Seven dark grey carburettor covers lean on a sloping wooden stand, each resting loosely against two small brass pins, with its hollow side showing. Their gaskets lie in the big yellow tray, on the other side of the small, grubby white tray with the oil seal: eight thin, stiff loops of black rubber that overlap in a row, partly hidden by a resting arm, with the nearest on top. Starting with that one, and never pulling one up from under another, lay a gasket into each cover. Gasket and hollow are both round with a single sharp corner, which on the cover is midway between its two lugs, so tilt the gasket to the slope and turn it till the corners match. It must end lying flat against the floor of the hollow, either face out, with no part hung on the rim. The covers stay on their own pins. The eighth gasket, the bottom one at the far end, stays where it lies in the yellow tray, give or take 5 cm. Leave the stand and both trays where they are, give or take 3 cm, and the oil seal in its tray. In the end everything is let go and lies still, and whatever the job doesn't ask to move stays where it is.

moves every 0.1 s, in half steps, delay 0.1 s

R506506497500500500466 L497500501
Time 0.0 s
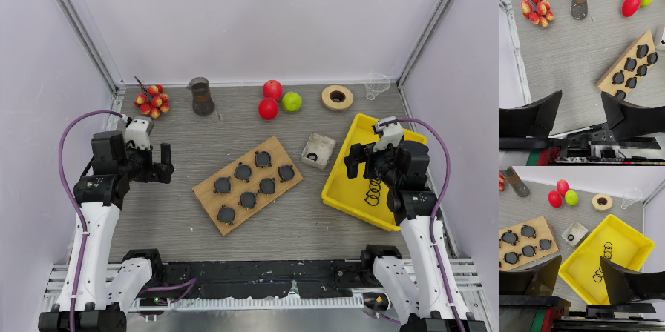C561 R574680366478542588597499525085 L434678357517563575598495483084

R515512494500500500466 L496500500500498500500
R526524487493494487474 L488498500500494500500
R532532484487488474500 L479496500500492500500
R536542477476476457500 L467494502500486500500
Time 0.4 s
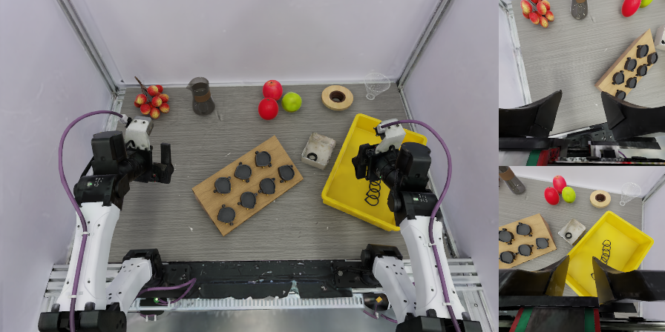C561 R577683365480545587597498523051 L433678357516564575598495483084

R540554474466468446500 L460492502500482500500
R544554472461460439500 L455486502502482501500
R545556473458456437500 L453482501502480501500
R544560472455450438500 L445480499502476501500
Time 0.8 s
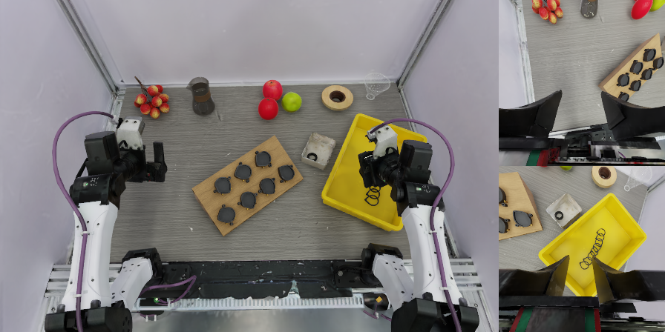C561 R583692362482564575591481537051 L428678357510564576600495492084

R546560471452448438500 L444482498502476501500
R544562474451446440500 L440484496500474500500
R543564476449444444500 L439484493500474500500
R538566478451442449500 L440482492500474500500
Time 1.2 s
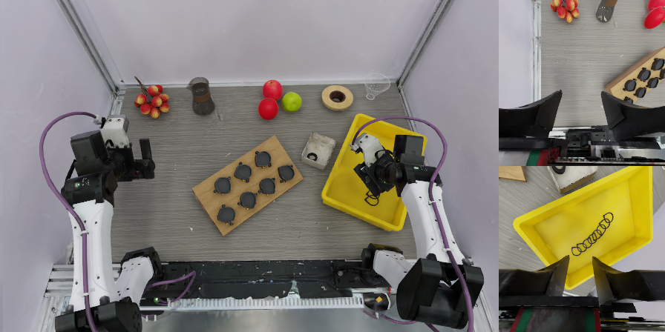C561 R589704358488585552573472562051 L419676357500564577600495504084

R533564482450438454500 L442482488502474501500
R526558487455440461500 L445482487502476501500
R524552490459444467500 L448484487502476501500
R516542495466450474500 L452484487502478501500
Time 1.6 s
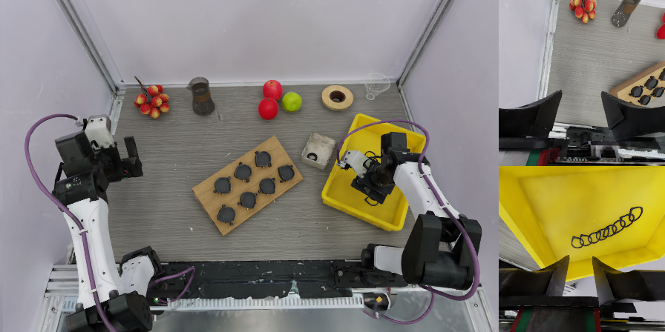C561 R593717354495597525548480586051 L411674355490564576598495518084

R513534498472456480500 L457486487502480501500
R508524502482468487500 L463486488500484500500
R505516503491480492500 L467488488500486500500
R503508506496490495500 L477488492500490500500
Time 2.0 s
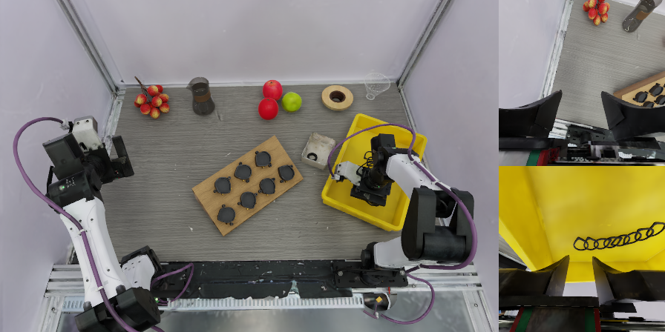C561 R595724353500599511529490595051 L405673353482564575596495527084

R501504507499494497500 L482490495502492501500
R498504503 L490492497
L491492500
L493492501
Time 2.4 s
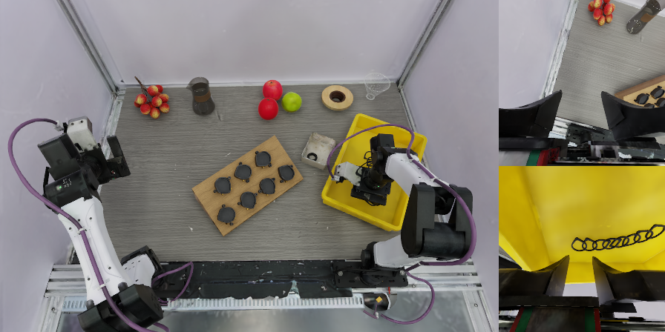C561 R595724354502599511527489596051 L403673352480564574595495530084

R497502498 L493492501
R498502496 L494492499
R498502496 L493492501
L494492499
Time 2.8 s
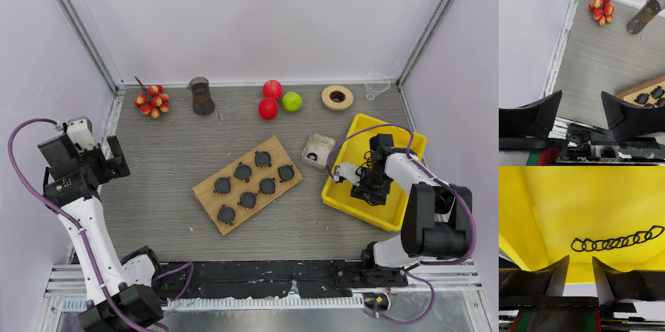C561 R595725354502599511526489596051 L402673352480564574595495530084

L496492500
L497494501
L499496502
hold
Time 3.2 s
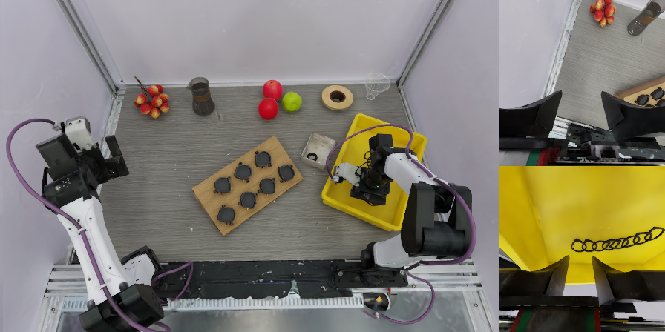C561 R595725354502599510526489596051 L402672352479564574595495531084

hold
R499510497
R499520497498500499500
R499522497
R498526495
R499526497498502499500
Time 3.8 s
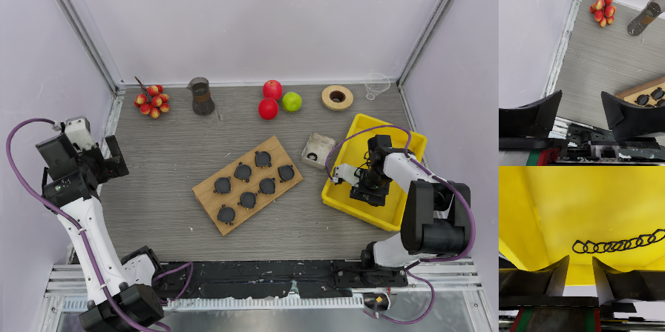C561 R595726354502600508525491596051 L402672352479564574595495531084

R500526500
R500524500
R500524500
R500524500
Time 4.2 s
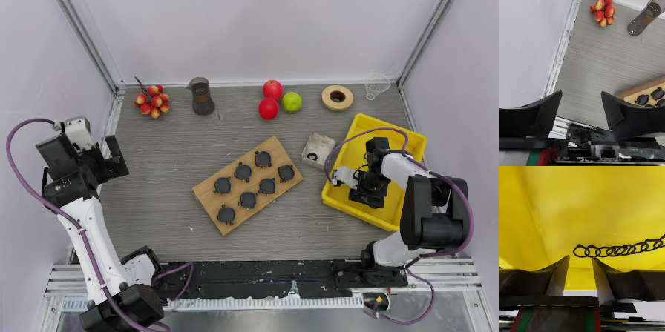C561 R595729353502600507525493597051 L402672352479564574595495531084

R499518502
R500514500
R501508503
R500506500
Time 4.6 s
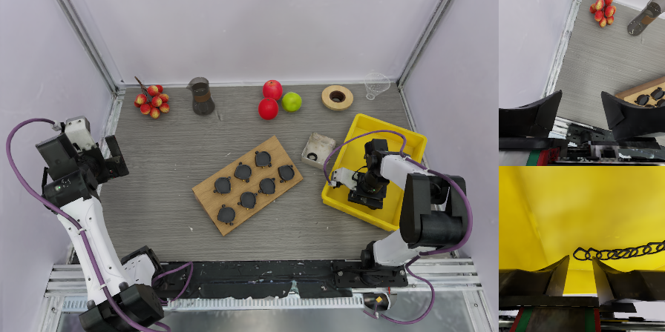C561 R595731353502600507525493597051 L402672352479564574595495531084

R501506498
R499506497
R501506498
hold
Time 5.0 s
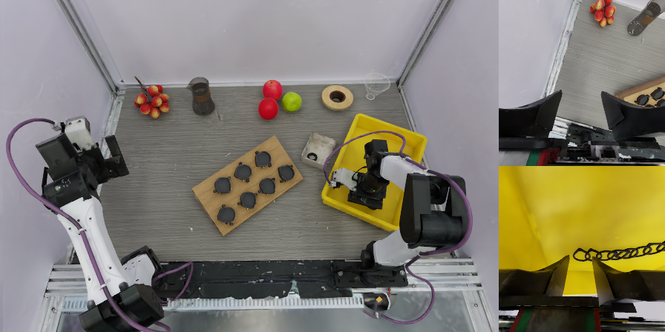C561 R595732353502600507525492597051 L402672352479564574595495531084

hold
hold
hold
hold
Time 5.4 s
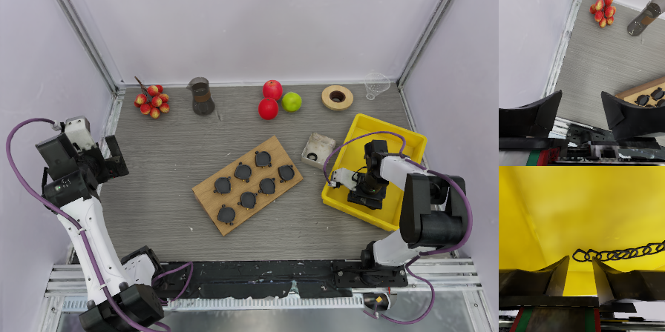C561 R595732354502600508525491596051 L402672352479563574595495531084

hold
R499500497497500501480
R499500497497500501480
R499500497497500501485
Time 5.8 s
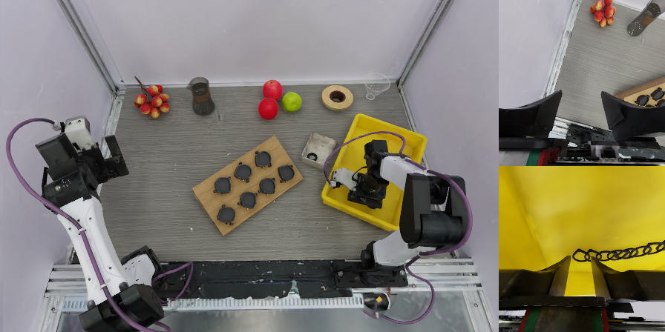C561 R595732354502600508525491596041 L402672352479563574595495531084

R501500498497500501494
R501500498497500501494
R500500500499500502494
R499500502500500500505
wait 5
R497480501500498500500
R495462502
R478428506502492504500
R462398511508486507500
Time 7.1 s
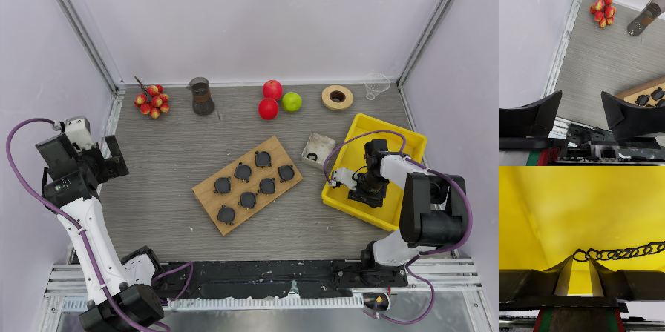C561 R595731353502600506525493596036 L402672352479563574595495531084

R421378513511480509500
R387372512512478511500
R356392506509476512500
R345412502507480513500
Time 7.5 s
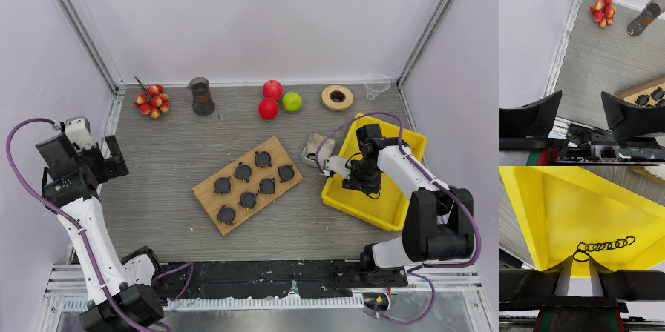C561 R583714359499599514514487598036 L402672352479563574595495531084

R343434501507484513500
R342444507507486513500
R338460514507486511500
R337468520510486510500
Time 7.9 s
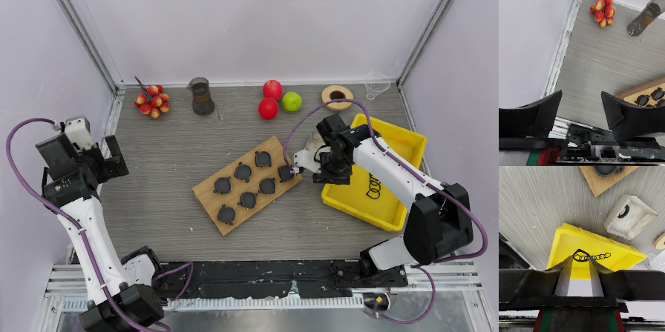C561 R558704361492598516500484599036 L402672352479563574595495531084

R335474524513486510500
R336476529516488512500
R332480536521488512500
R330484540523486513500
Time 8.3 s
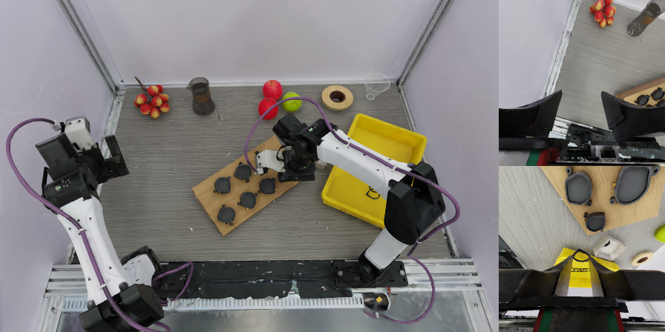C561 R532703362487598517489482598036 L402672352479563574595495531084

R337488541523486513500
R348490541523486513500
R372492536521490512500
R390492532521490512500
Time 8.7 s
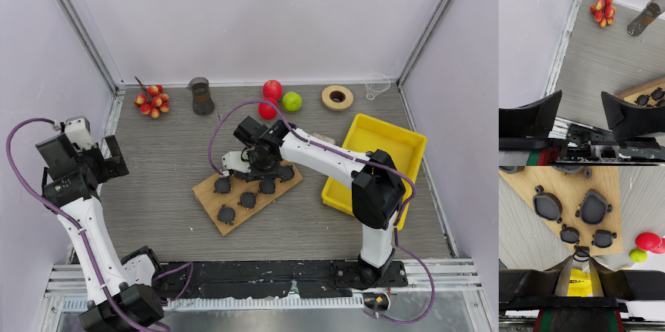C561 R508705366483596521480476595036 L402672352479563574595495531084

R414492527518494513500
R429492524516494512500
R449492522513498510500
R459490520513498510500
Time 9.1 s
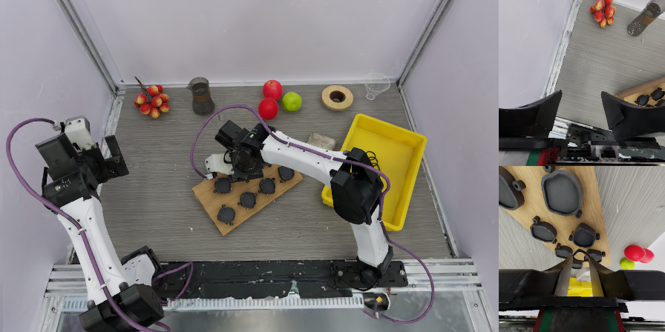C561 R497708368481595523476472593036 L402672352479563574595495531084

R469486515510500510500
R474480513510500510500
R477476512510500510500
R478478511508500509500
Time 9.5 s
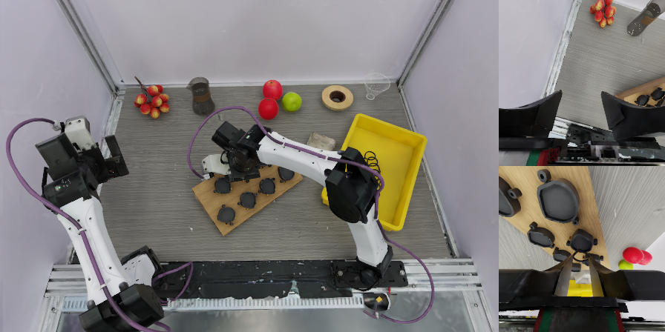C561 R495709369480595524476471593036 L402672352479563574595495531084

R478478511508500509500
R478478511508500509500
R481480510509500508500
R487484507506500506500
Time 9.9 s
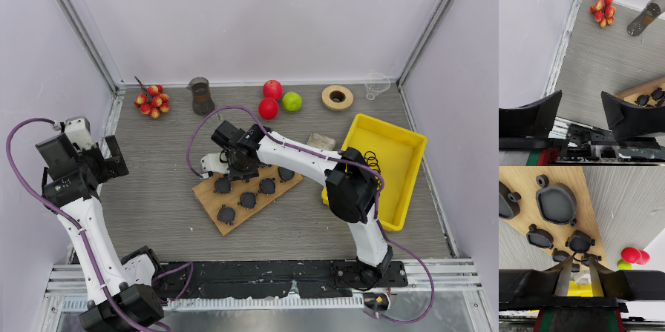C561 R494708370478594526477470592036 L402672352479563574595495531084

R494488503
R498490503
R501494503
R502496501
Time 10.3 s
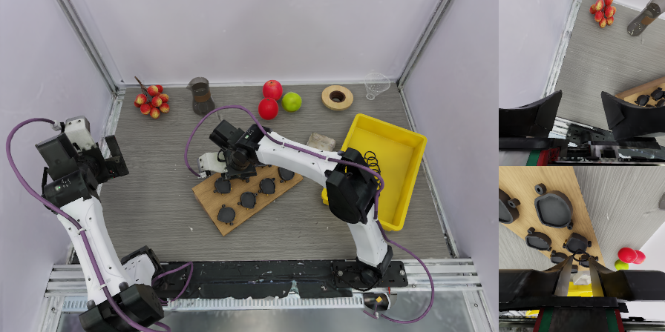C561 R492707370477593528477467592036 L402672352479563574595495531084

R503498499
R503498499
R503498499
R503498499
R503498499
R503498499
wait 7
R501506498
R498512496
R497518494500502500500
R495524493
R493528492
R492522493
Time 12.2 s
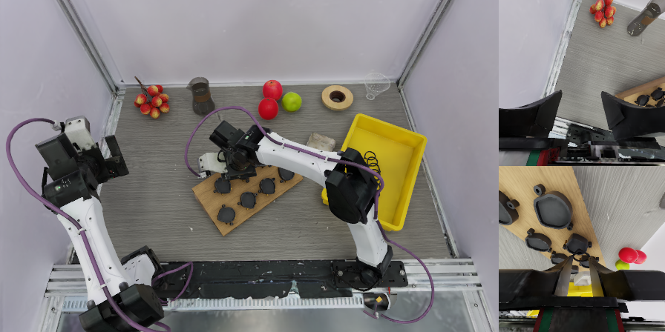C561 R492708370477593528478467592036 L402672352479563574595495531084

R492522493
R494526494
R497526494
R496522495
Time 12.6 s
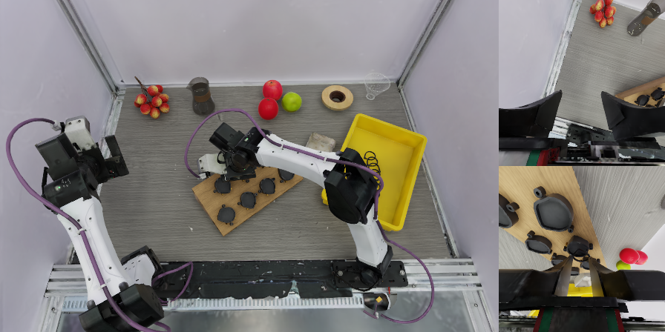C561 R492709370476593528479467592036 L402672352479563574595495531084

R496518495
R496516495
R497516494
R497516494
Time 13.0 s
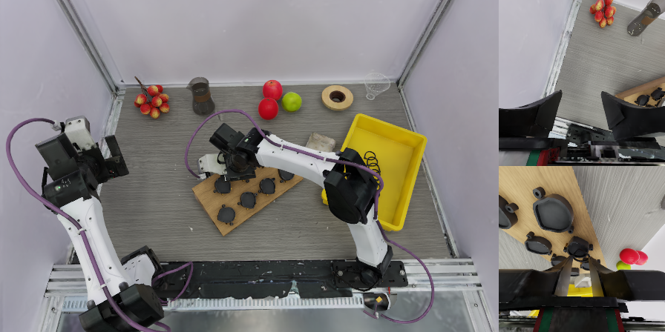C561 R491710370476593528479466592036 L402672352479563574595495531084

R498516495
R499512497
R500510500
R500508500
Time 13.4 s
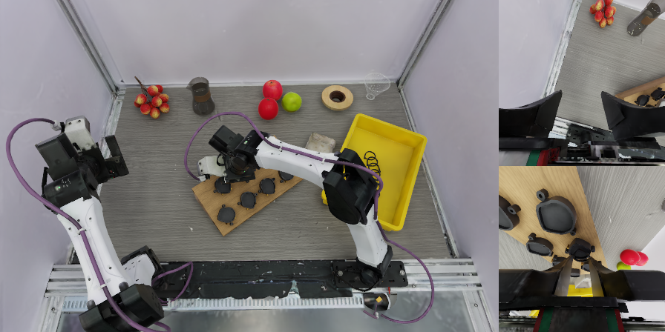C561 R491711369476593528478466592036 L402672352479563574595495531084

R500506500
R500508500
R500508500
R500508500
R500506500
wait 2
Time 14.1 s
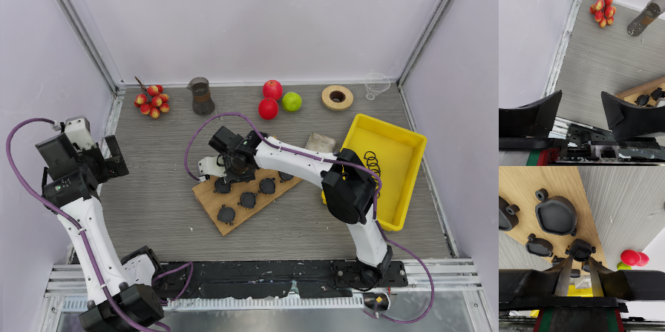C561 R491712369477593528478467592036 L402672352479563574595495531084

hold
hold
R500498500499502502515
R500498500499502502515
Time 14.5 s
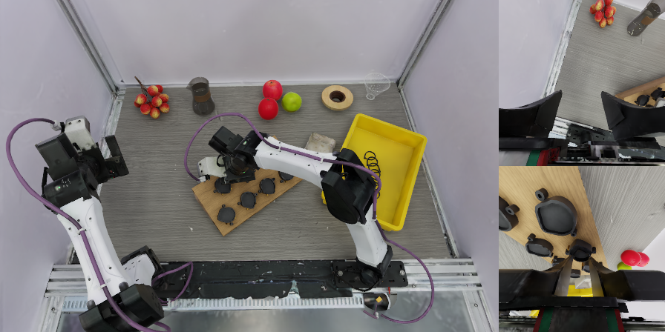C561 R491712369477593528478467592037 L402672352479563574595495531084

R500498500499502502512
hold
hold
hold
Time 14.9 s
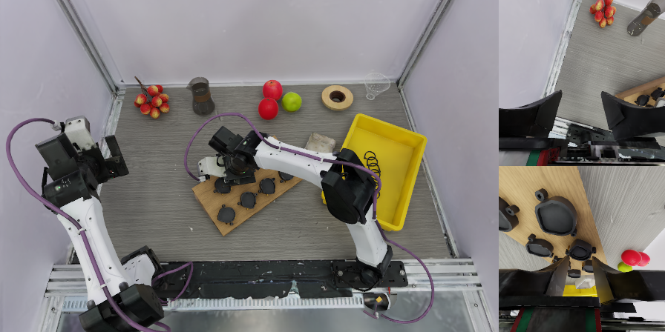C561 R491712369477593528479467592050 L402672352479563574595495531084

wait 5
R515486502
R529474502500502500500
R565466498497508498500
R600456490495512497500
R644450485491518495500
R665446481490520497500
R672460476489520496500
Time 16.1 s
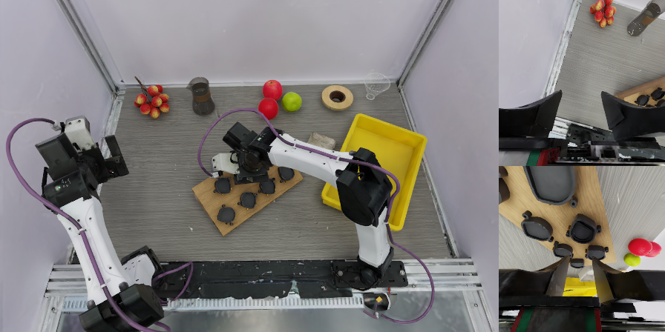C561 R505709369481594527485470594050 L402672352479563574595495531084

R677474471485520494500
R674488468483518493500
R673496467483516493500
R672504464484514491500
